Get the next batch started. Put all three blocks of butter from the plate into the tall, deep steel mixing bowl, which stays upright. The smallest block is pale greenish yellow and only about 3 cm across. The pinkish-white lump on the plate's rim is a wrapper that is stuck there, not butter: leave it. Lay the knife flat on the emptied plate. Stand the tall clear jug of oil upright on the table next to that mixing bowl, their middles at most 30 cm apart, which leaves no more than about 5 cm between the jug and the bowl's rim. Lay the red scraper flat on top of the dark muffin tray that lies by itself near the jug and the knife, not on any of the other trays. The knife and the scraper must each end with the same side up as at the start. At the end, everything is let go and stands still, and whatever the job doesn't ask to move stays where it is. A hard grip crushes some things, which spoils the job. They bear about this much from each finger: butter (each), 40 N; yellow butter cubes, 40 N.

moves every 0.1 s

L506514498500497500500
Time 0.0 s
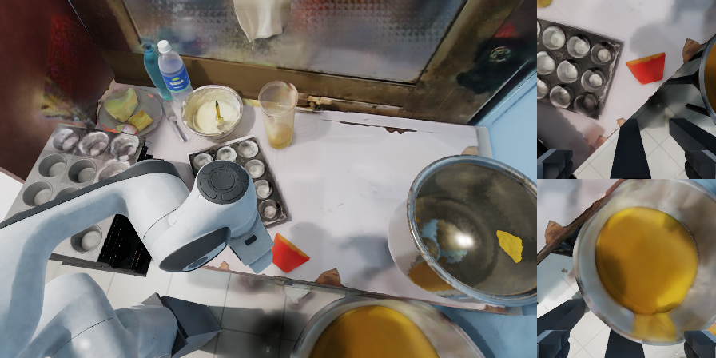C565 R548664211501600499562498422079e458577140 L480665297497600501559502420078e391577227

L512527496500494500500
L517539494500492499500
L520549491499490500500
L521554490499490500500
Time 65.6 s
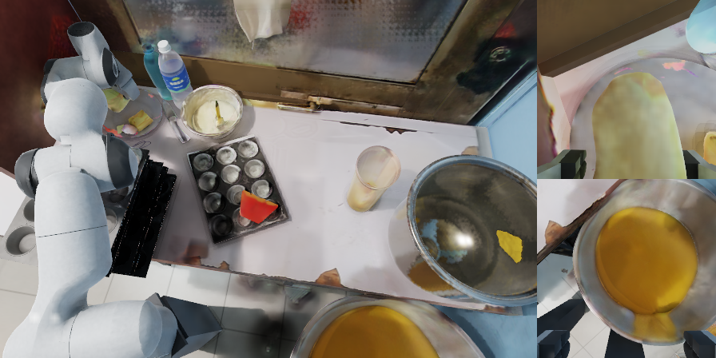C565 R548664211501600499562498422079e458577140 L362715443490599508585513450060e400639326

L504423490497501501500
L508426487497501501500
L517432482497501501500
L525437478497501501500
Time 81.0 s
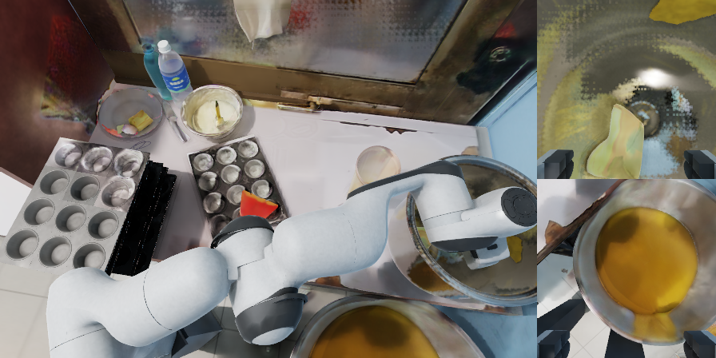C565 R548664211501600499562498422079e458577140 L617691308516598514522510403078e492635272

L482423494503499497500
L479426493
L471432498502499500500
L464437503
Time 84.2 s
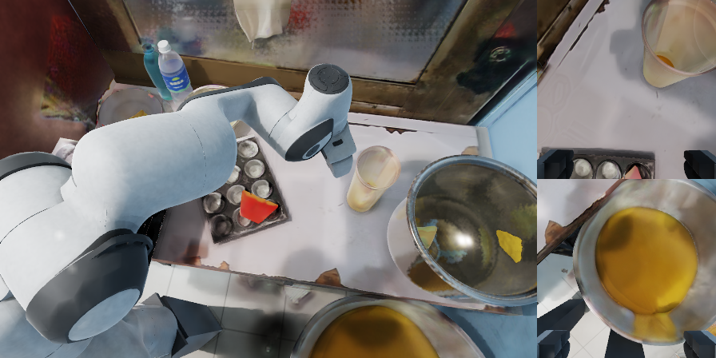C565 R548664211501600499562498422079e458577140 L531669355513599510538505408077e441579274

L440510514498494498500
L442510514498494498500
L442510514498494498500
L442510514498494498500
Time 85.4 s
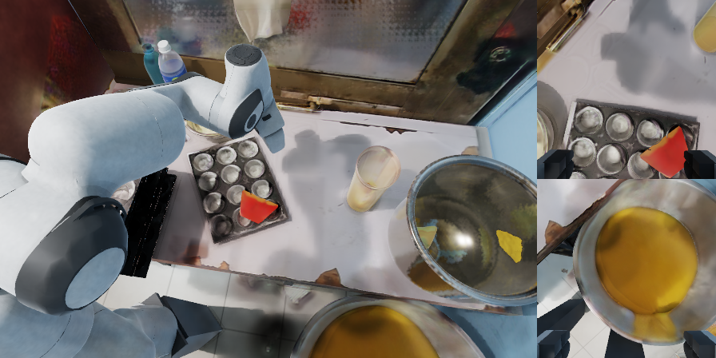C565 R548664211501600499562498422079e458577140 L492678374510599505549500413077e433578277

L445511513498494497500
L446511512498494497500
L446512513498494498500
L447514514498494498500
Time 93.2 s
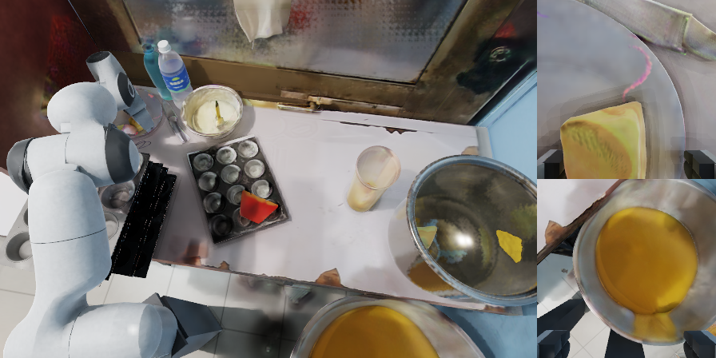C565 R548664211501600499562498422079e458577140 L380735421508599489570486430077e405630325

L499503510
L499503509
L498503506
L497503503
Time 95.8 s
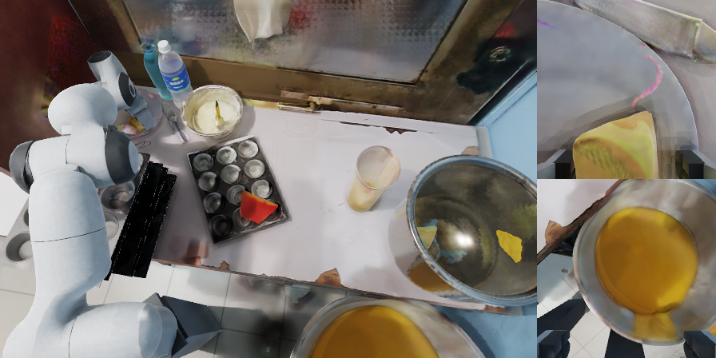C565 R548664211501600499562498422079e458577140 L380737424508599491569488429062e404632325

L499499500500500500495
L499499500500500500495
L500499500500500500495
L500499500500500500495
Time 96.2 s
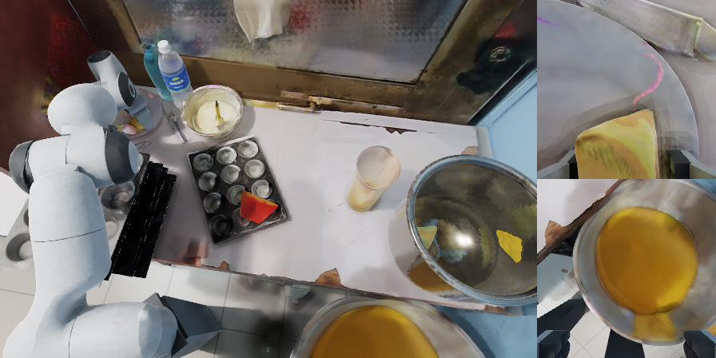C565 R548664211501600499562498422079e458577140 L379736424508599491569488429052e404632325

L500500500500500500495
L500500500500500500495
L501500500500500500495
L501500500500500500495
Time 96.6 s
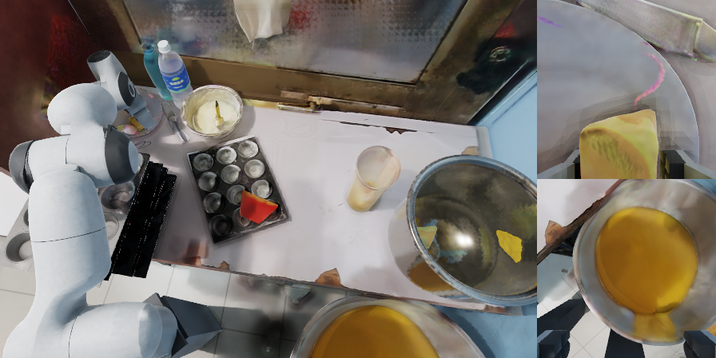C565 R548664211501600499562498422079e458577140 L379736424508599491569488429041e404632325

L501500500500500500495
L501500500500500500495
L501500500500500500495
L501500500500500500495
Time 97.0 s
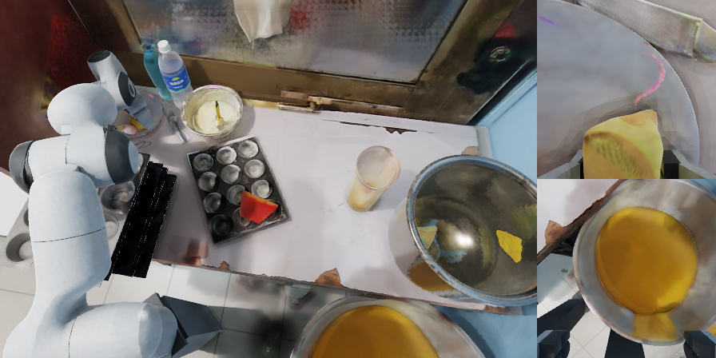C565 R548664211501600499562498422079e458577140 L379736424508599491569488429038e404632325

L501500500500500500508
hold
hold
hold
L500500500500500500506
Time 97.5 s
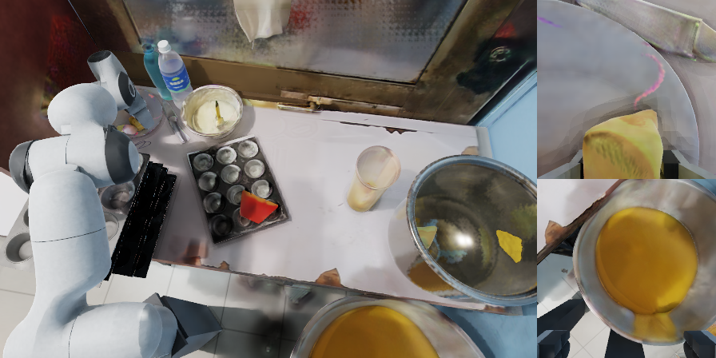C565 R548664211501600499562498422079e458577140 L379736424508599491569488429038e404632325

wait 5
L500499500
L500498500
L500497500
L500496500
L500494500
L499495500
L499495500
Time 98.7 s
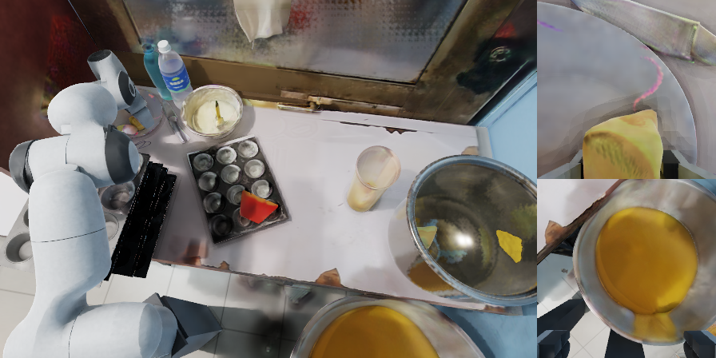C565 R548664211501600499562498422079e458577140 L380736424508599491569488429038e404631325

L499496499
L499497499
L499498499
L499498499
L499498499
L499498499
L499498499
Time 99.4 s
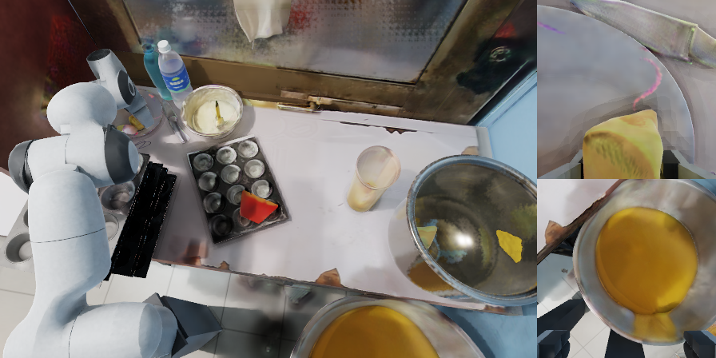C565 R548664211501600499562498422079e458577140 L380735424508599491569488429037e404631325

hold
hold
hold
hold
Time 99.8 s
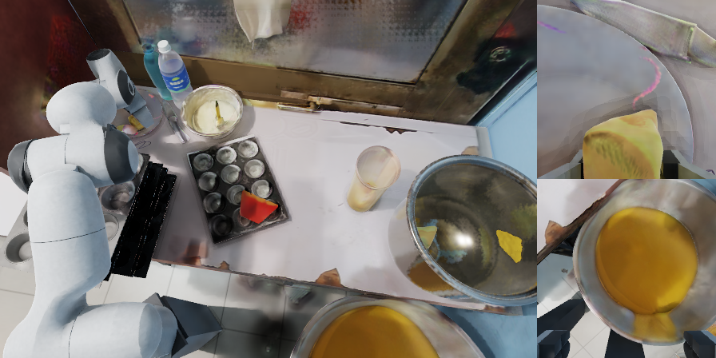C565 R548664211501600499562498422079e458577140 L380735424508599491569488429037e404631325

L500498500
L500495500
L500491500
L500487500
L505469498
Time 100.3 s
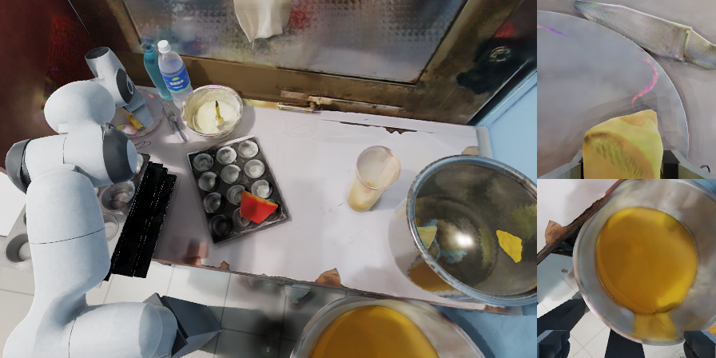C565 R548664211501600499562498422079e458577140 L380732424508599491569488429037e404628324

L510452495501501499500
L526447487501502499500
L540448479502503499500
L549460474502504499500
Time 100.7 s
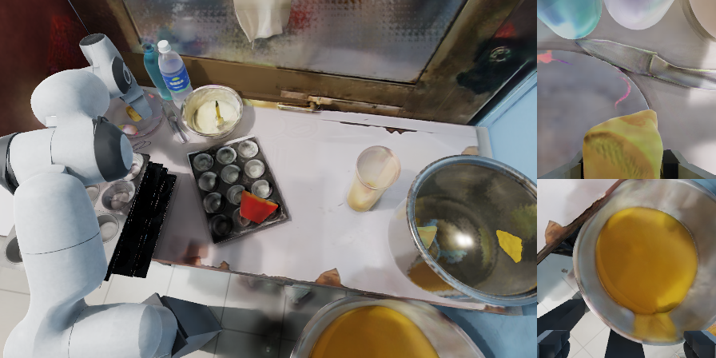C565 R548664211501600499562498422079e458577140 L385718422508599492568488427037e407618320

L551472471502504499500
L547482473503503500500
L544487474503503500500
L542488476504503500500
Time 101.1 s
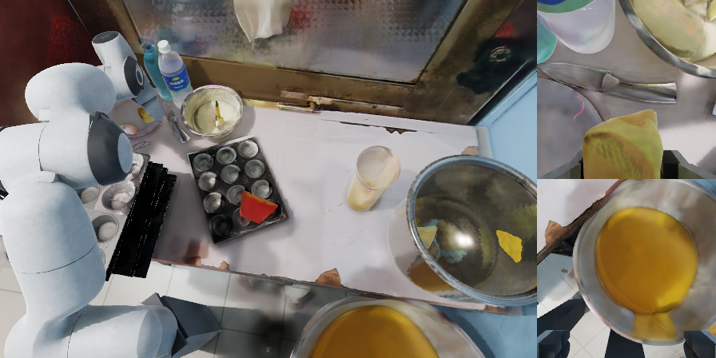C565 R548664211501600499562498422079e458577140 L398712415509599491565488425037e413607315

L540487478504503499500
L541484479505503499500
L541483480505503499500
L541483481505503500500
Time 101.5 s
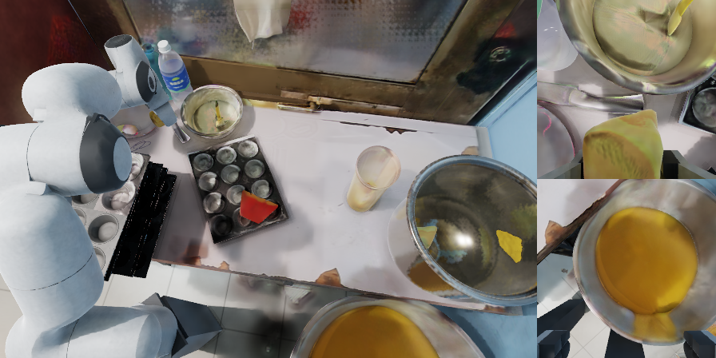C565 R548664211501600499562498422079e458577140 L412708408509599493562489422037e417598308

L541483481505503500500
L542483482505503500500
L541483483505503500500
L541483483505503499500
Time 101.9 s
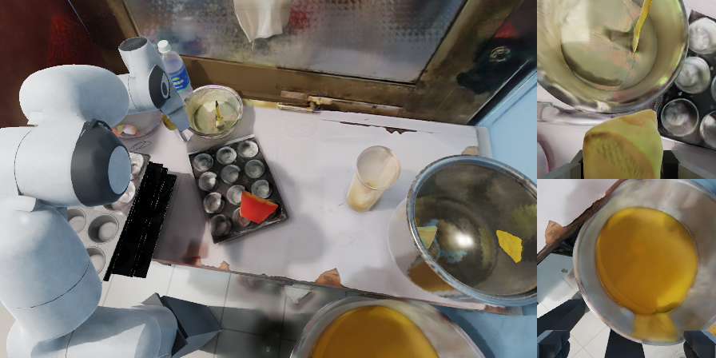C565 R548664211501600499562498422079e458577140 L425704401509599494559490420037e421592302

L541482483505503499500
L539483484505503499500
L540482484506503500500
L541482485506503500500
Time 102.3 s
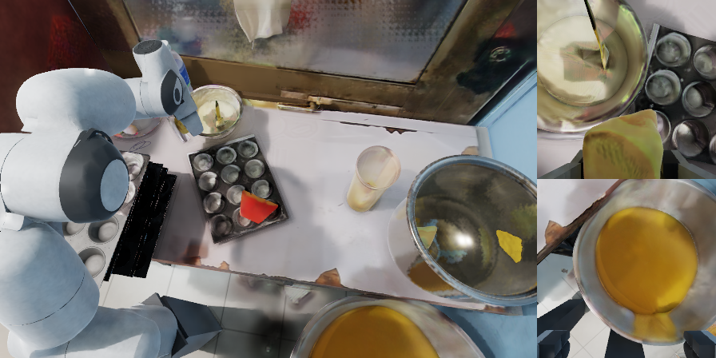C565 R548664211501600499562498422079e458577140 L435700396510599496556491418037e423588296

L540483485506502500500
L541482485505502499500
L541482485505502499500
L540482486505503499500
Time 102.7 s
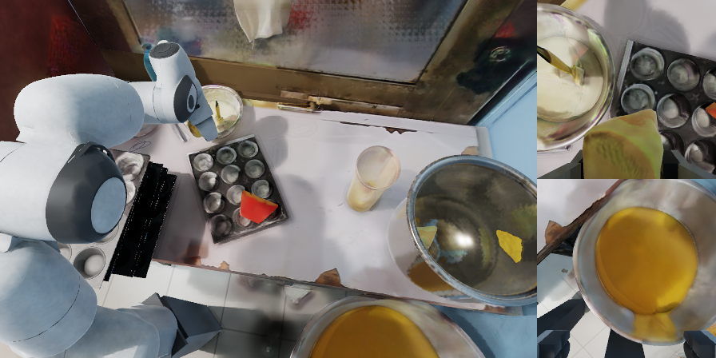C565 R548664211501600499562498422079e458577140 L449695389510599498554493416037e426583289

L541482487506503499500
L542482487506503499500
L541483488506502499500
L541482487505502499500
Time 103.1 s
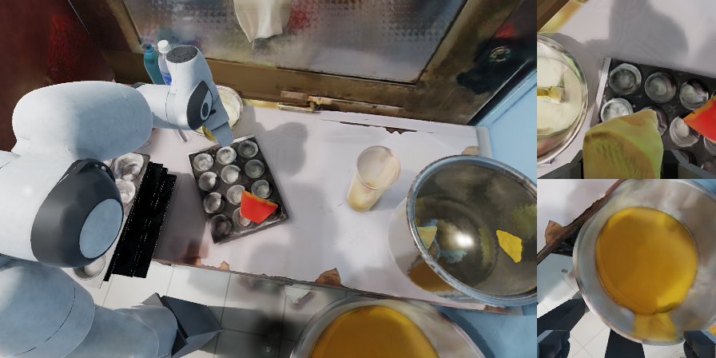C565 R548664211501600499562498422079e458577140 L461690383511599500551494414037e427580284

L542482487505503499500
L541482488505503499500
L542482488506503499500
L543482488506502498500
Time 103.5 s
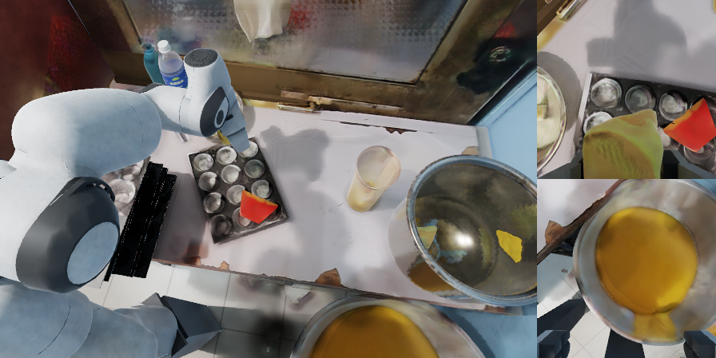C565 R548664211501600499562498422079e458577140 L471687377511599501548496412037e429579280

L542482489506502498500
L543482488505502498500
L543481488505503498500
L543482489505503498500
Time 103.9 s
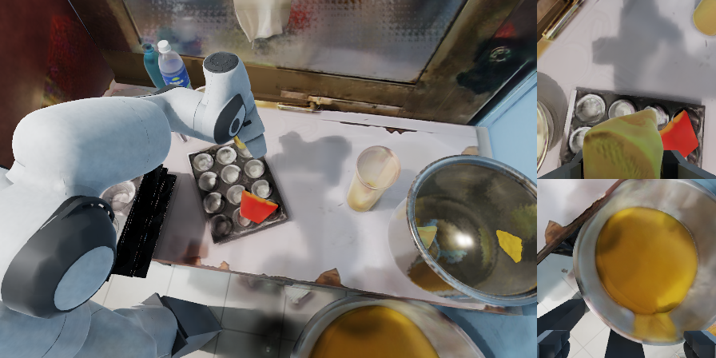C565 R548664211501600499562498422079e458577140 L485682371512599503544498410037e430577275

L544482489505503498500
L544482489505502498500
L544482489505502498500
L545481489505502498500
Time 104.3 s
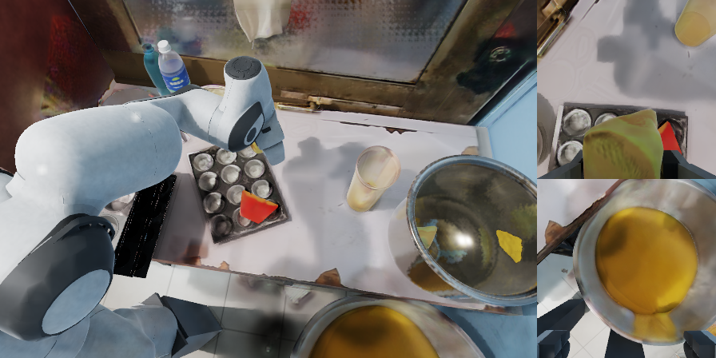C565 R548664211501600499562498422079e458577140 L497678364512599505541500409037e432576272

L546480490505503498500
L546480491504503498500
L548479492504502498500
L549479493504502498500
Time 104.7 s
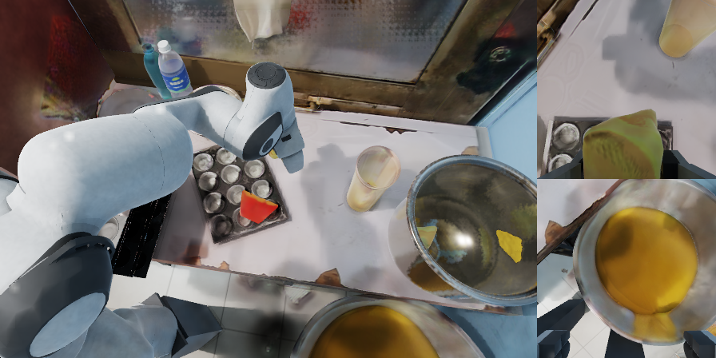C565 R548664211501600499562498422079e458577140 L508673358513599508538502408037e433576269

L549479493504502498500
L550479492503503498500
L550479492503503498500
L550480493502503498500
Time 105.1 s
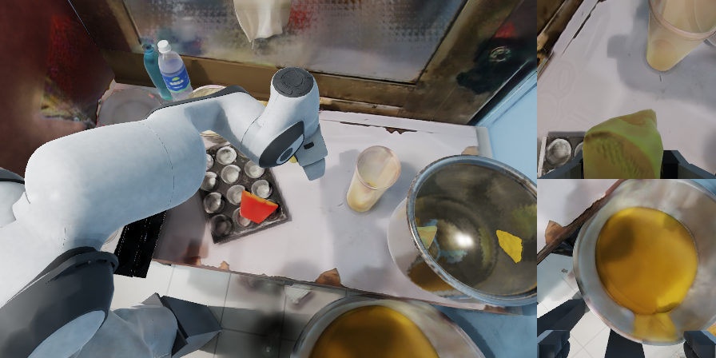C565 R548664211501600499562498422079e458577140 L520669352514598511535505407037e435576268

L551480493502503498500
L552481493502503498500
L552482494502502498500
L554484493502502498500
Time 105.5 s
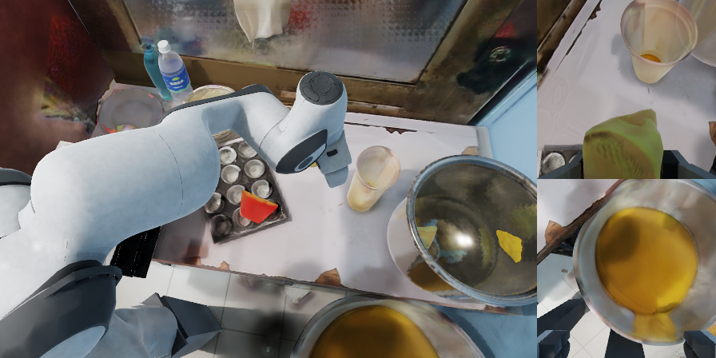C565 R548664211501600499562498422079e458577140 L531663346515598513532508406037e437576267

L555484493501502498500
L555485494501503498500
L556485493501503499500
L557485493501502499500
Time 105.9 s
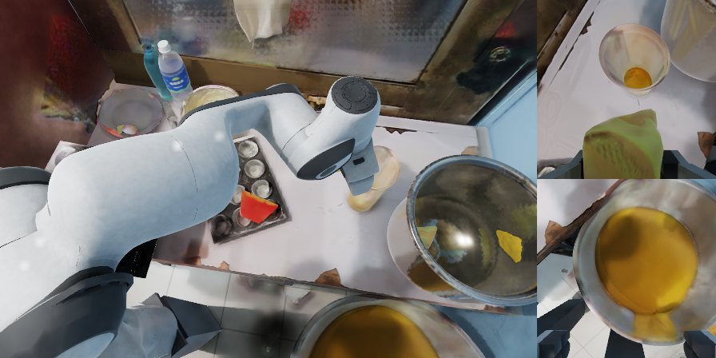C565 R548664211501600499562498422079e458577140 L543659340516598514529509405037e440577267

L556486493501502498500
L557487492
L557488491501502498500
L556489491
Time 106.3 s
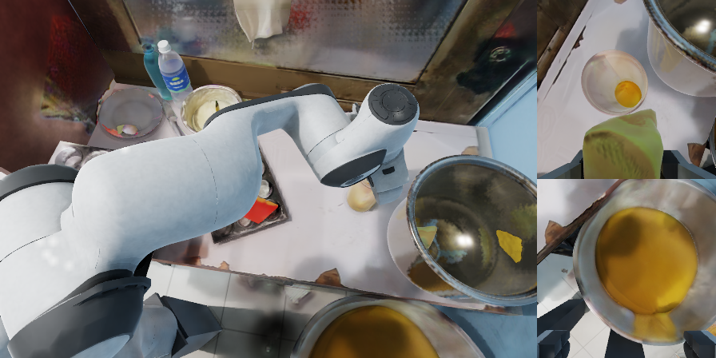C565 R548664211501600499562498422079e458577140 L555655334517597516526511404037e445579269

L558490490
L559491489500501498500
L558492489
L558493489500501498500
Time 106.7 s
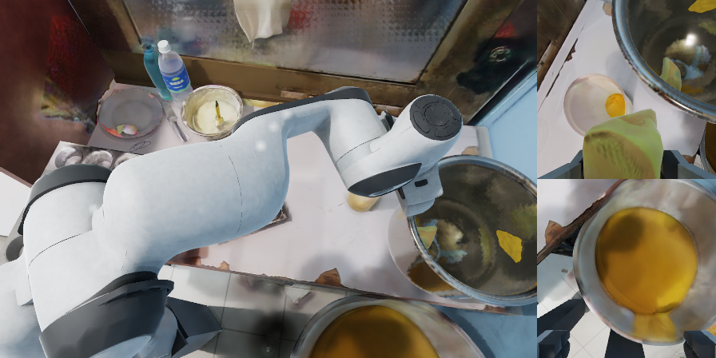C565 R548664211501600499562498422079e458577140 L568653327517597517525512404037e451582270

L558494488
L557495488
L558496487
L558498486
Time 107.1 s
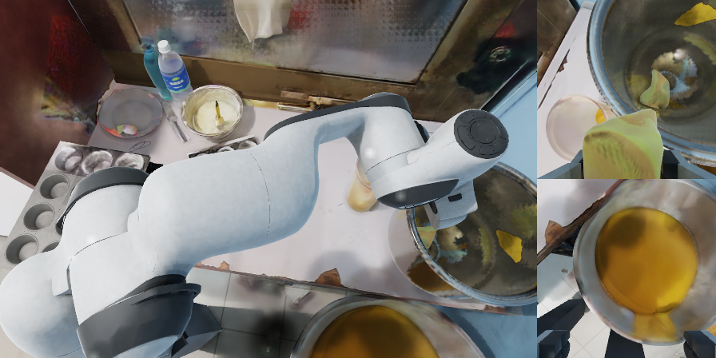C565 R548664211501600499562498422079e458577140 L580651320518597518524513404037e458587271

L557498486499500498500
L558500486
L557501486
L555501487
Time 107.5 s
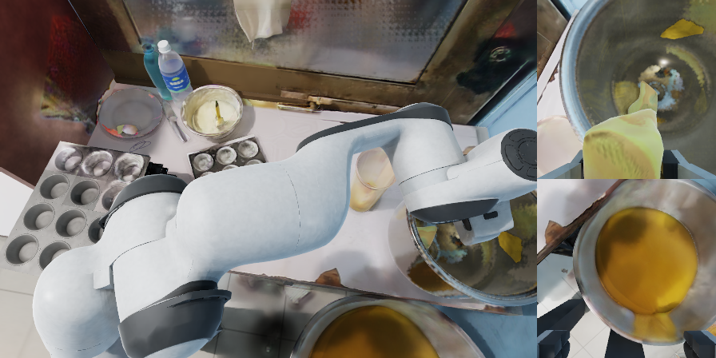C565 R548664211501600499562498422079e458577140 L592651312518597518522514404037e467593271

L545502493
L540502496
L535501499
L532501500
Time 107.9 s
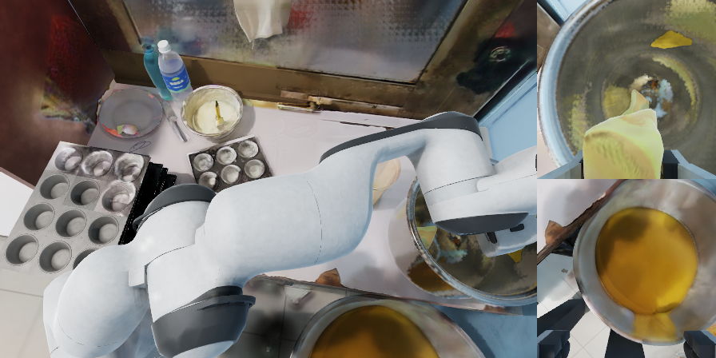C565 R548664211501600499562498422079e458577140 L600651307518597517522513403037e474599271

L530501500
L527501501
L525502502
L522502503
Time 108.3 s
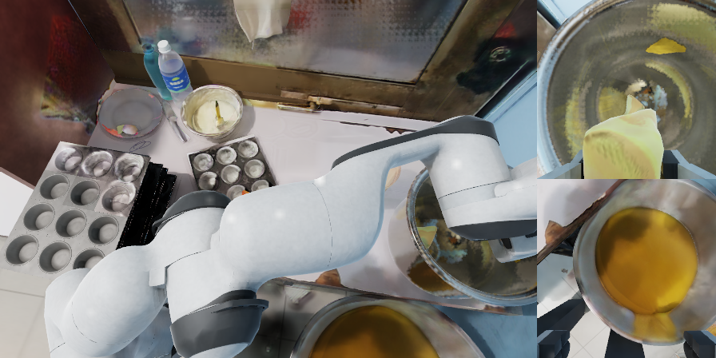C565 R548664211501600499562498422079e458577140 L605651305518597517522513403037e478604270

L521502504
L520502504
L519502504
L516503505
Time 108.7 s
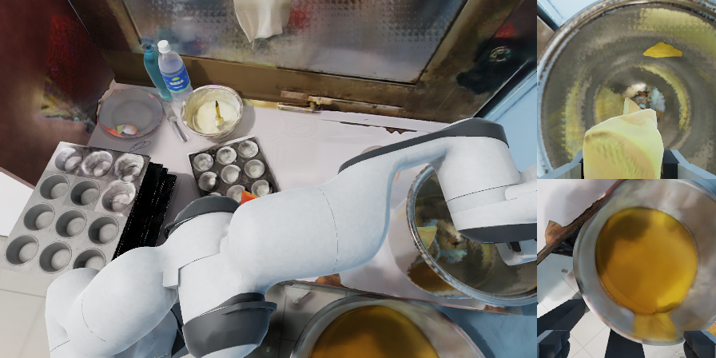C565 R548664211501600499562498422079e458577140 L607650304518597517522513403037e480607270

L513503506
L511503507
L509502508
L509502508
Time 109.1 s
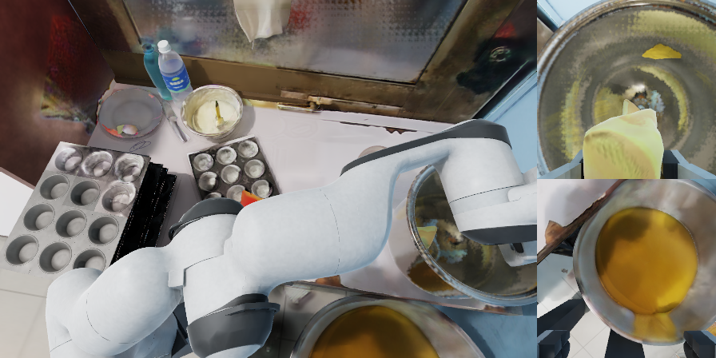C565 R548664211501600499562498422079e458577140 L608651303518597517522513403037e482609270

L508502508
L509501507
L508497506
L506493504
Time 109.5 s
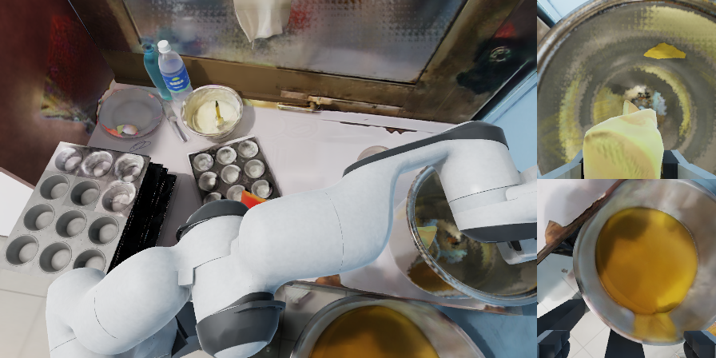C565 R548664211501600499562498422079e458577140 L610654305518597516523512404037e483612270

L503490503
L501491501
L499494500
L499498499
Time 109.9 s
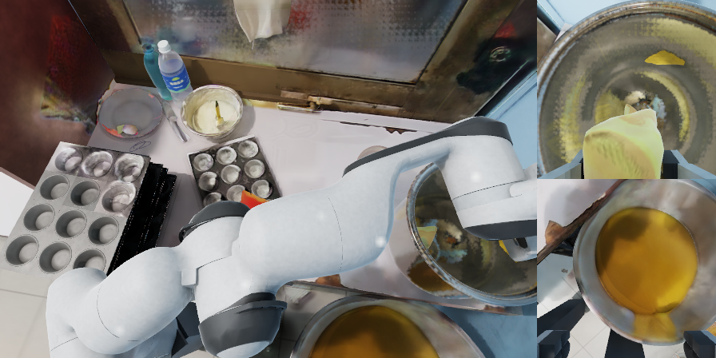C565 R548664211501600499562498422079e458577140 L611651305520597517524512404037e484613270

L498501499
L498502500
L498502500
L498502500
L498502500
L498502500
L498502500
hold
